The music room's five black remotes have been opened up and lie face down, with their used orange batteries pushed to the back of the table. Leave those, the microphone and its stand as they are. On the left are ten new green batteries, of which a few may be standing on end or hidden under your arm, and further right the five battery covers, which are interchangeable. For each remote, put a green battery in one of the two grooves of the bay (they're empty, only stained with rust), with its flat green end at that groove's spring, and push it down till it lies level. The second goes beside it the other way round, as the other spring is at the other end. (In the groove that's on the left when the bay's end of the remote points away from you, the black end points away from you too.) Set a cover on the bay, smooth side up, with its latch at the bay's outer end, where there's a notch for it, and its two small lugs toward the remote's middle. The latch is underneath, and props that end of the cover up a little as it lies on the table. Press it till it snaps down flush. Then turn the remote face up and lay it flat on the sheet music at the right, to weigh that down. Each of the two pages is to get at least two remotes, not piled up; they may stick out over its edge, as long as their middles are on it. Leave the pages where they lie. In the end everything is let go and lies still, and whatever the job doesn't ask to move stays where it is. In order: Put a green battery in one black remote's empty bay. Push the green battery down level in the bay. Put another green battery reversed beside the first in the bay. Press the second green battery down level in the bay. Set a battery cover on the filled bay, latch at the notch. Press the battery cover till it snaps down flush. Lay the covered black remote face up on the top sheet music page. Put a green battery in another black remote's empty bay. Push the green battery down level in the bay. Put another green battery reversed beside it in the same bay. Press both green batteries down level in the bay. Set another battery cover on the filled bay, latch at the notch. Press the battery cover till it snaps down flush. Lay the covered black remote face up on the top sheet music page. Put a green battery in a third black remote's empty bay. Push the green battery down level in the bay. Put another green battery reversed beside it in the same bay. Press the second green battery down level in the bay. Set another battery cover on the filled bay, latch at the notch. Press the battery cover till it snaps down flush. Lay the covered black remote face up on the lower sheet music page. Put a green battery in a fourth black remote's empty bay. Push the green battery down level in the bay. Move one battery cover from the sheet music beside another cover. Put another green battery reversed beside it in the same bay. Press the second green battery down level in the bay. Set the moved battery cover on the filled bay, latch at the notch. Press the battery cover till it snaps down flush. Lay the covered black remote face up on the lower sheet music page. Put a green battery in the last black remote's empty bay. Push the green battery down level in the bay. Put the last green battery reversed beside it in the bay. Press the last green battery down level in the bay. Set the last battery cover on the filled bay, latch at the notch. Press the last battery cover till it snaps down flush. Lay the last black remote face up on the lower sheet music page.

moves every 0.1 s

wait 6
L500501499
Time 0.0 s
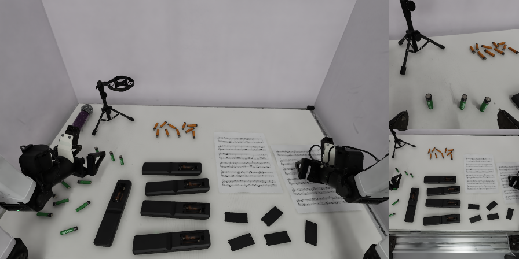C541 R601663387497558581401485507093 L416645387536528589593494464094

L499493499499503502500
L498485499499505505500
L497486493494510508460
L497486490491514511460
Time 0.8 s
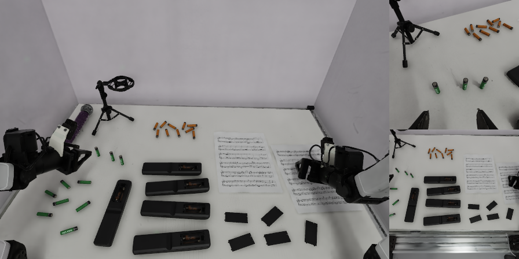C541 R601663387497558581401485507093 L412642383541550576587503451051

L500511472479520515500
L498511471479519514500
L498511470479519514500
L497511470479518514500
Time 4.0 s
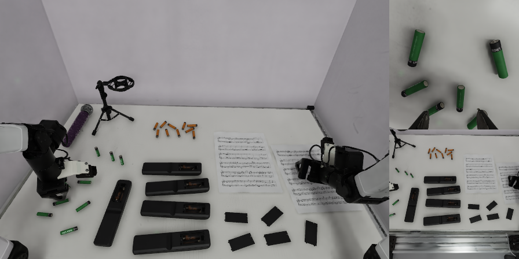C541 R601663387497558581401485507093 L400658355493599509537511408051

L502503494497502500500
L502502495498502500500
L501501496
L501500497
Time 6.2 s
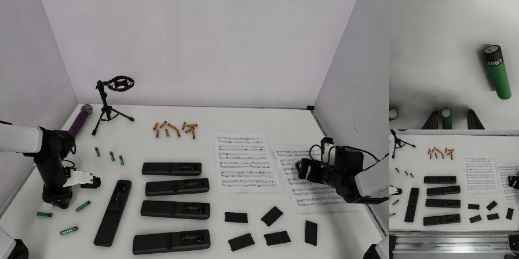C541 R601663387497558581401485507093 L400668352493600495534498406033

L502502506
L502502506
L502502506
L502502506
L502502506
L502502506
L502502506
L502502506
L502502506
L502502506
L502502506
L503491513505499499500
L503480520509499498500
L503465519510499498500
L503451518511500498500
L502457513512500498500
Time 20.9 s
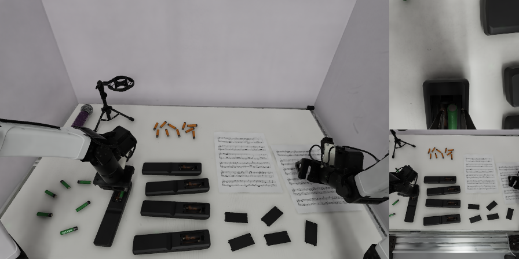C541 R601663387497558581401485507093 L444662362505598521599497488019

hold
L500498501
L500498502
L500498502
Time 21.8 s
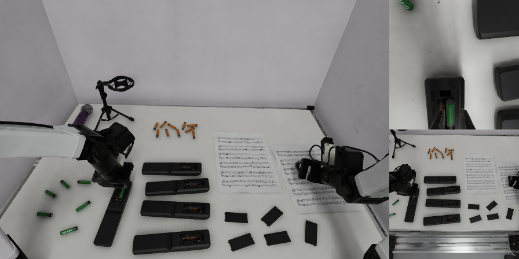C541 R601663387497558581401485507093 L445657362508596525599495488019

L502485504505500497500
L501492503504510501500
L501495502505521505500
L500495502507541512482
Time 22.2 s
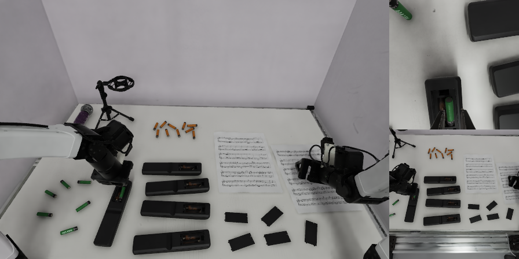C541 R601663387497558581401485507093 L445656363510596527598496478014

L501495502509557517482
L500495502510569521492
L500495502511575522500
L500495502511579524500
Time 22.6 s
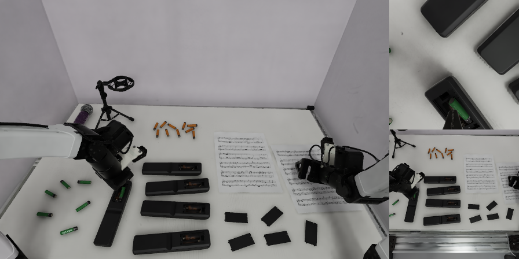C541 R601663387497558581401485507093 L445656363509596527568514428000

L500495502511581524500
L500495503510570521500
L500495503509560518500
L499500501505540512500
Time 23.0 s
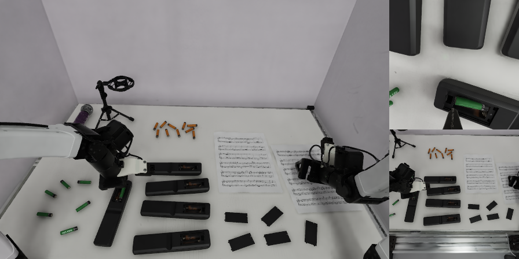C541 R601663387497558581401485507093 L445656363509596527508527404000

L498504500502525509500
L497507499500513506500
L497509499499507505500
L496511497498504505500
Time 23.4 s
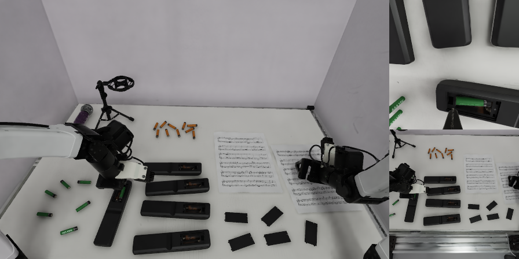C541 R601663387497558581401485507093 L445656362508596527493527404000

L495512496497502506500
L494511496497502506500
L495510496498502505500
L496508497498502504500
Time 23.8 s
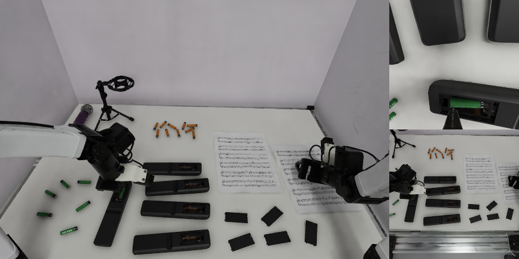C541 R601663387497558581401485507093 L444658362505597524492525403000

L498506498499502503500
L498506498499502503500
L498505498499502503500
L498504498
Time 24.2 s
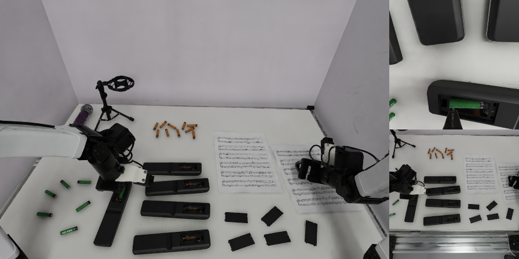C541 R601663387497558581401485507093 L443659362505597524491524403000

L499504498
L499504499
L500502499
hold
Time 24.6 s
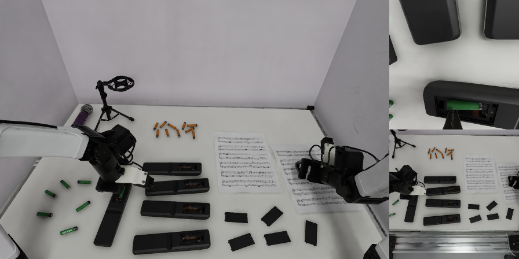C541 R601663387497558581401485507093 L443660361503597523489523403000

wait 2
L500501500
L500503500
L499506500499499501500
L499509500
L499511500498499502500
L499510501
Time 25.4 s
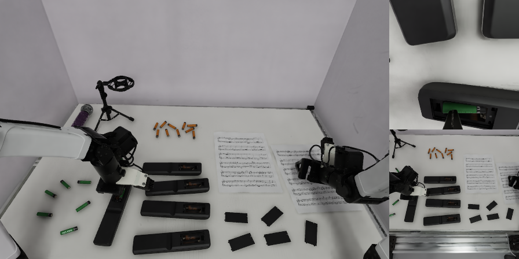C541 R601663387497558581401485507093 L443662361501598522489522403000

L499509500
L499510500498499501500
L499510500
L499510500
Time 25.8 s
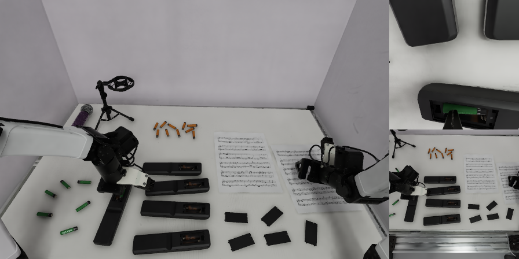C541 R601663387497558581401485507093 L443662361501598521488521403000

L498509499
L498509498
L498509498
L498509498
L498508498
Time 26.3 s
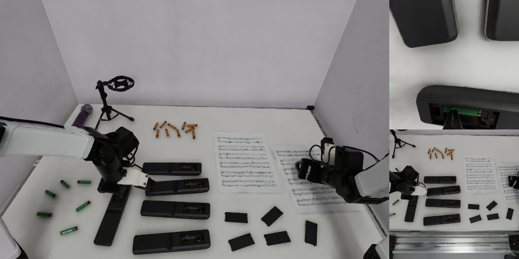C541 R601663387497558581401485507093 L443663362500598521488521403000

L498507498
L498505497
L498505497
L498505497
L498505497
L498505497
L498505497
L498505497
L498505497
L498505497
L498505497
L500496499502500498500
L502488501504500496500
L503477504507499494500
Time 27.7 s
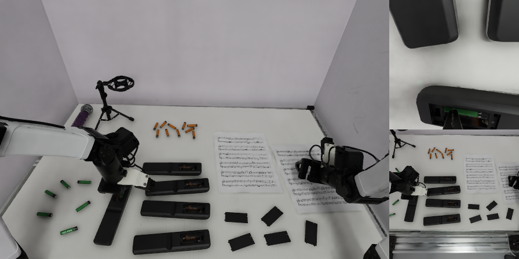C541 R601663387497558581401485507093 L443663362501598521488521403000

L504466506510499492500
L507453509511499491500
L508445510512500491500
L504456509508499492500
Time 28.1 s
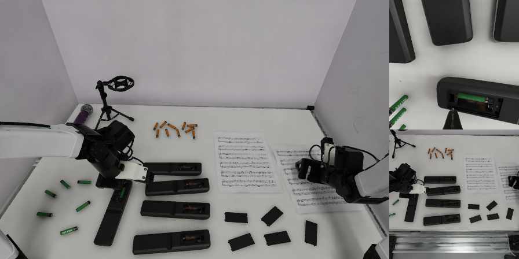C541 R601663387497558581401485507093 L444655363506595529490530405000

L501467509504498492500
L492479510500494489540
L485486511496491486540
L480487516496488482529
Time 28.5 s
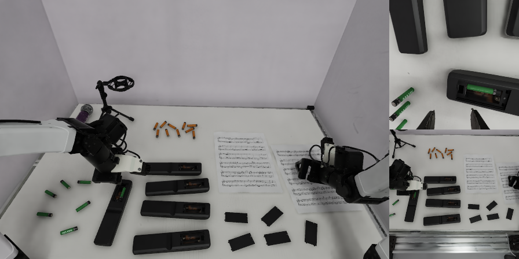C541 R601663387497558581401485507093 L441653366511595528499529404040

L481487518496487479500
L483491518496487477500
L485496518496487477500
L485496518497486476500
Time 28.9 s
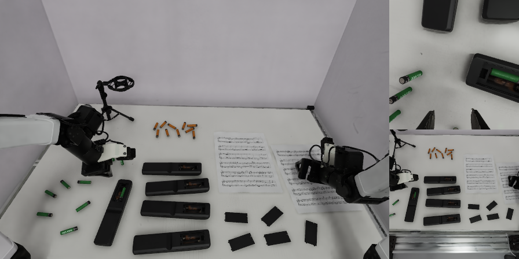C541 R601663387497558581401485507093 L432653373523594527519523405040

L486495519498486475500
L486492520500485474500
L486488523502484474500
L486488523504483474500
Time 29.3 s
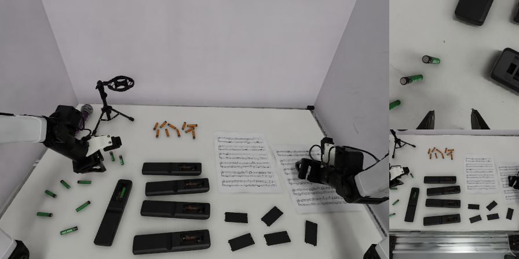C541 R601663387497558581401485507093 L424654379536588531540516409040

L485487524505483474500
L484486525507482474500
L483484527508482474500
L483483528510482475500
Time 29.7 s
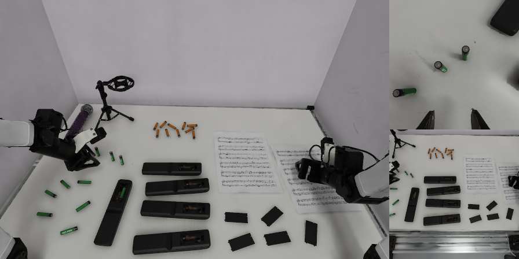C541 R601663387497558581401485507093 L417654385545578542559509420040

L482482529511482475500
L483481528513483477500
L484480526513484479500
L487479523513487483500
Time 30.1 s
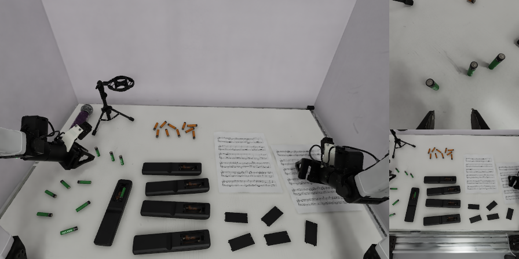C541 R601663387497558581401485507093 L410654391549567556575502433040

L490481519512491486500
L492485515511493489500
L493488512509495491500
L494490509508496493500
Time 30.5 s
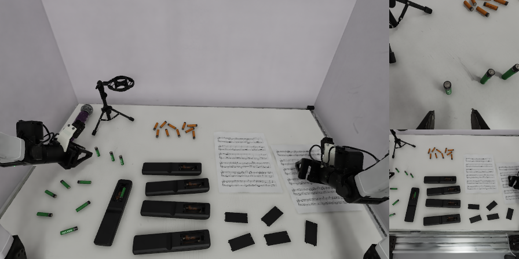C541 R601663387497558581401485507093 L407655395549559564580499440040

L495488508507497494500
L497490505506499496500
L499492502504500497500
L499494500503501498500
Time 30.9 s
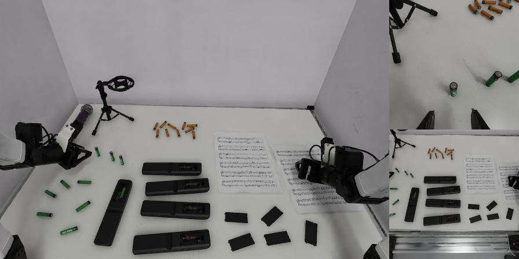C541 R601663387497558581401485507093 L406656396548557566581499442040

L500493499503501498500
L500491500503501498500
L500490501503501498500
L500489501504501498500
L500489501504501498500
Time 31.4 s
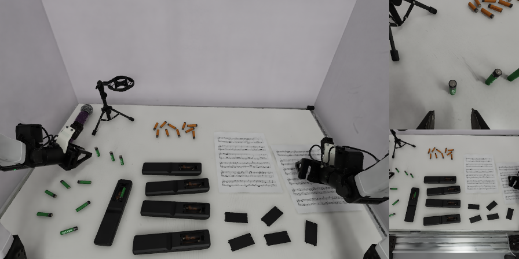C541 R601663387497558581401485507093 L406656395548557566581499442040

L500489501504501498500
L500490501503501498500
L500491501503501499500
L500492501
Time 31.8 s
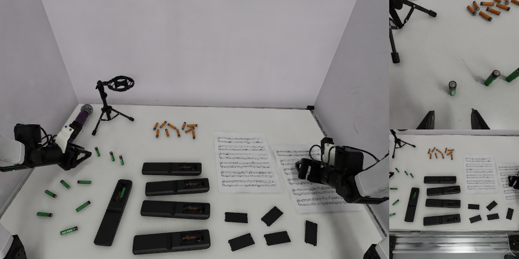C541 R601663387497558581401485507093 L406655395550556567581498441040

L500493501
L500494501
L500495501
L500498501
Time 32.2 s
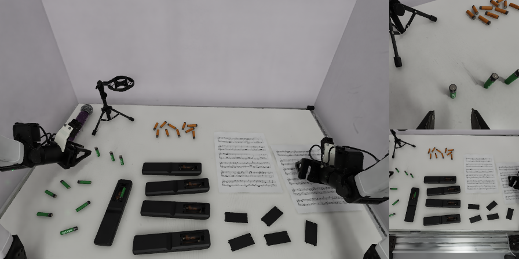C541 R601663387497558581401485507093 L406654396550554568581500441040

L500500500
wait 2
L499500503498500499500
L499500507497500499500
L502505510497500498500
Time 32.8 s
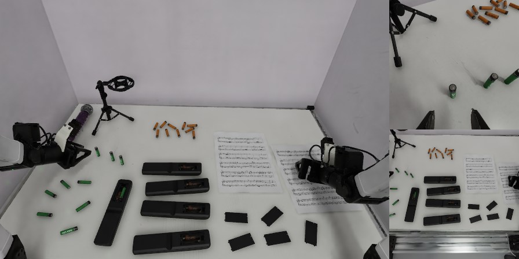C541 R601663387497558581401485507093 L406654396550554567581499441040

L505510514498500498500
L508515519500500498500
L510517522502500498500
L510509521504500499500
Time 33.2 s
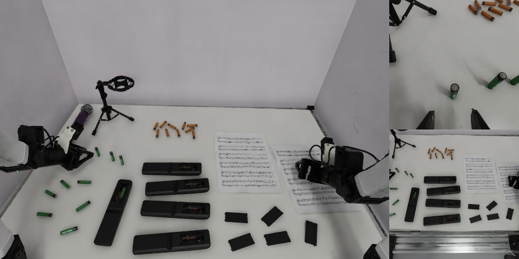C541 R601663387497558581401485507093 L407659397551555566581495442040

L510505522506500500500
L508502522507499501500
L507506520506499501500
L506507517504499501500
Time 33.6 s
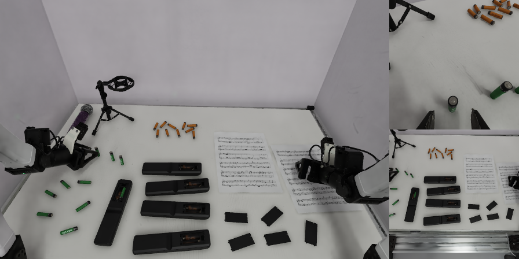C541 R601663387497558581401485507093 L410660400552551568581497441040

L505507516503499501500
L504507514502499501500
L505509514
L505509513
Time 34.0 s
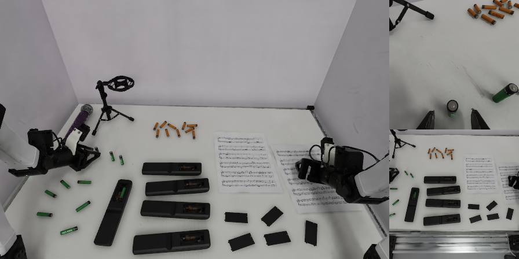C541 R601663387497558581401485507093 L411663401553550569581496441040

L504507512
L503504512502499502500
L501503511502499502500
L501503510
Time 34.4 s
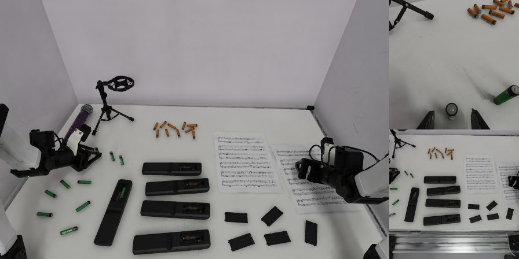C541 R601663387497558581401485507093 L411663402553549569581497441040

L501504510
L501504509
L502505509
L502504508
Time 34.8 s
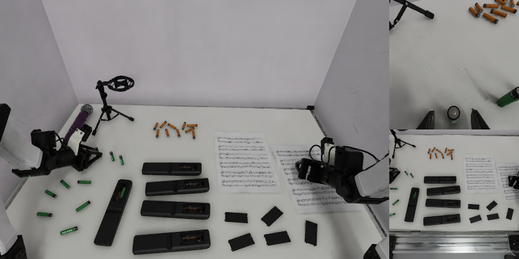C541 R601663387497558581401485507093 L412664403552550569581497441040

L501501506
L499499504
L499498502
hold
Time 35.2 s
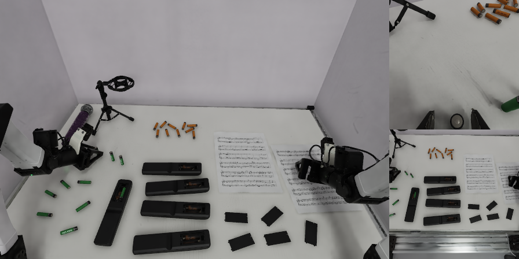C541 R601663387497558581401485507093 L412664404551550570581499441040

hold
hold
L500500500500500500468
L500500499500500500468
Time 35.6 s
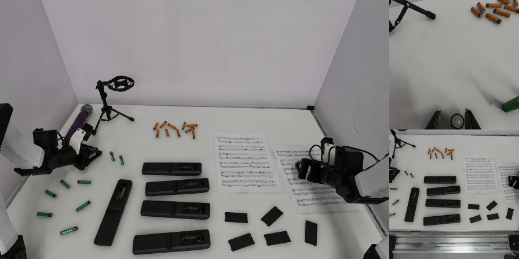C541 R601663387497558581401485507093 L412664404551550570581499442018

L500500499500500500481
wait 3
L500490501502500501500
L500480502504500501500
L500469502503500501500
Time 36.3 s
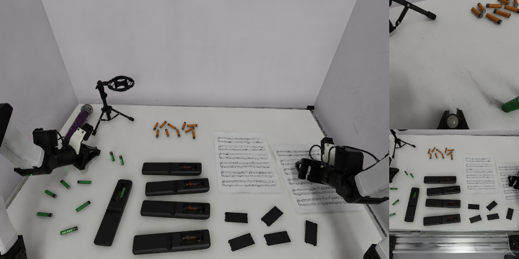C541 R601663387497558581401485507093 L411663405551550570581499442010

L500458501
L500454499
L500455498
L500470496497501501500
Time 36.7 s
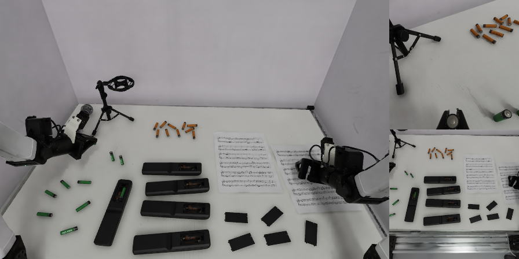C541 R601663387497558581401485507093 L411649406551546573581503442010

L500484494495500501500
L500498491490500504500
L499504489486500507500
L499503488483500511500
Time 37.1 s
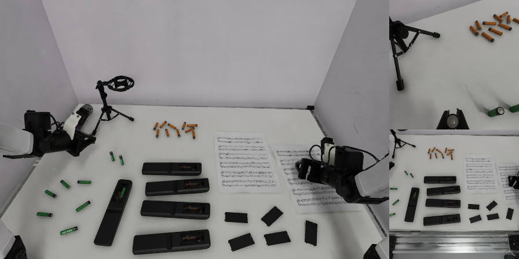C541 R601663387497558581401485507093 L411648405549554569582499442010

L498500487482500513500
L498508483478499515500
L497517479474499515500
L496519477473499516500
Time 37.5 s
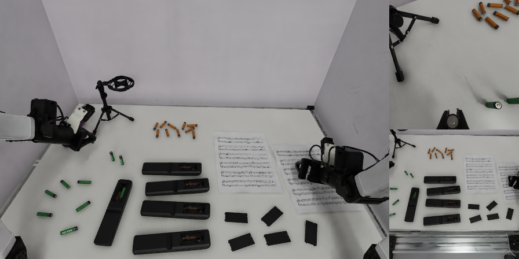C541 R601663387497558581401485507093 L412648404541569559582500443010

L495518476473499516500
L494518476473499515500
L494517475472499515500
L494515474473499515500
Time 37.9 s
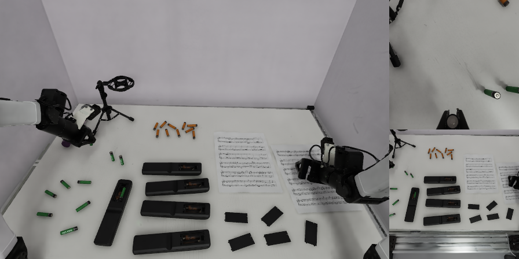C541 R601663387497558581401485507093 L411649403530584545584500445010

L494512474473500515500
L494511473473500515500
L493510473473499515500
L493509472473499515500
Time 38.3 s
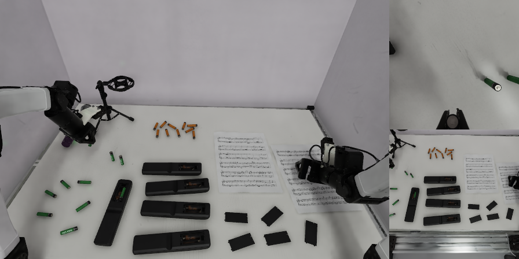C541 R601663387497558581401485507093 L411649401518594529584500446010

L493508471473499515500
L493507471472498515500
L493506470472498515500
L493505470472498515500
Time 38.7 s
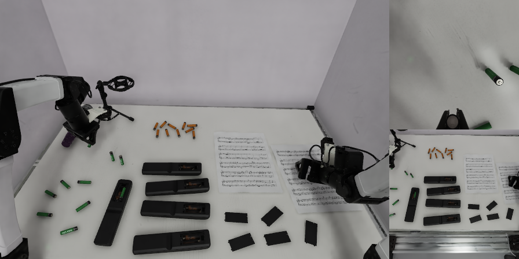C541 R601663387497558581401485507093 L411650400506599512584501446010

L492504470473498515500
L493507474476498514500
L493511477478498512500
L494519480483499509500
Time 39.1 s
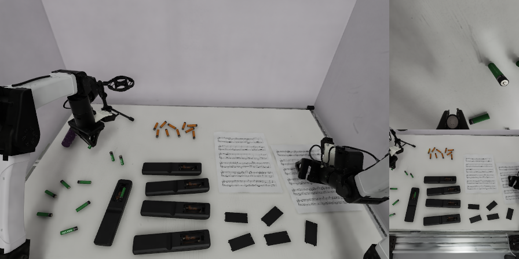C541 R601663387497558581401485507093 L411652400496600497585502447010

L495524483487500507500
L495518483490500505500
L496519485492500503500
L497522485493500502500
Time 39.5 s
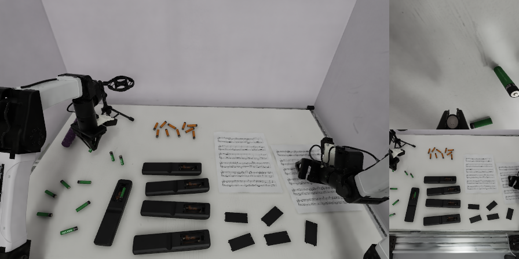C541 R601663387497558581401485507093 L411656400493600494585502447010

L497526484493500502500
L497523483492500502500
L497521484492500502500
L497518484493500502500
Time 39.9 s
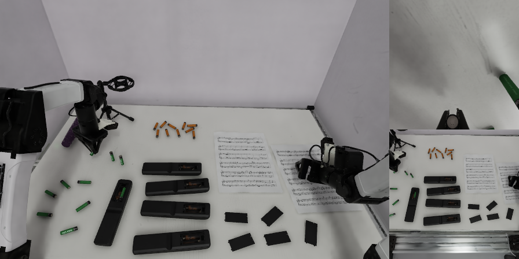C541 R601663387497558581401485507093 L411660400493600493585502447010

L496519483492500502500
L496520481492500502500
L496518482492501502500
L496517480491501503500
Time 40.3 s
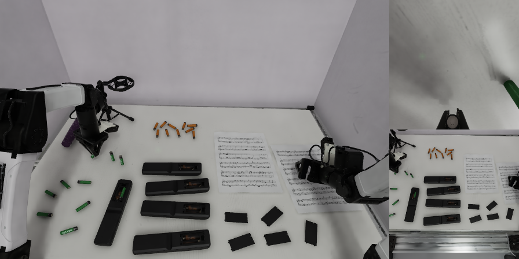C541 R601663387497558581401485507093 L411663399493600493585502447010

L496515480491501503500
L496513480491501503500
L496512480491500502500
L497511481491500502500
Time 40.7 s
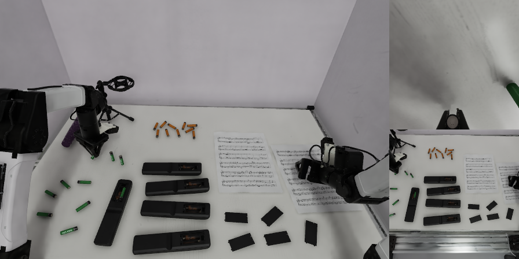C541 R601663387497558581401485507093 L411664399493599493585502447010

L497511481491500502500
L497510481491500502500
L497509481492500502500
L497507482492501502500
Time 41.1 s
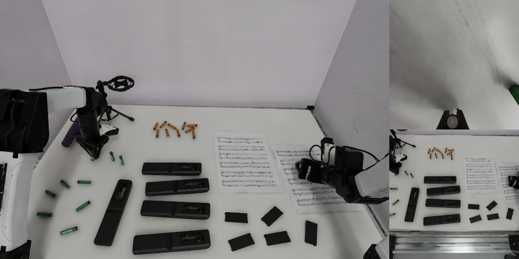C541 R601663387497558581401485507093 L410666398492599490585501447010

L497505484493501502500
L498501490495501501500
L499500494
L499499497
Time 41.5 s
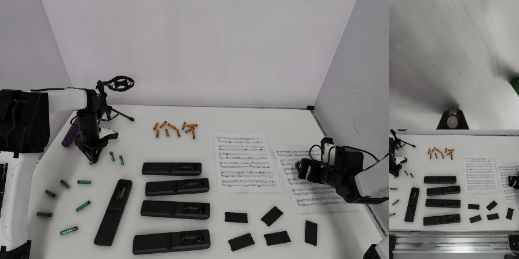C541 R601663387497558581401485507093 L410667395491599485585499447010

hold
hold
hold
hold
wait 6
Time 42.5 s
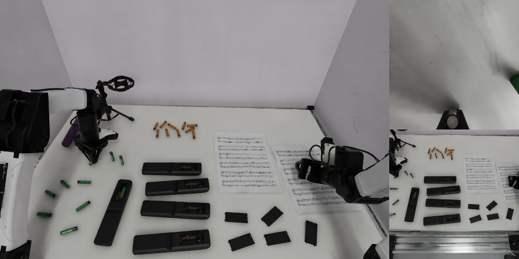C541 R601663387497558581401485507093 L410667394491598484585499447010

L500500502501499500517
L500500502501499500517
L500500502501499500513
hold
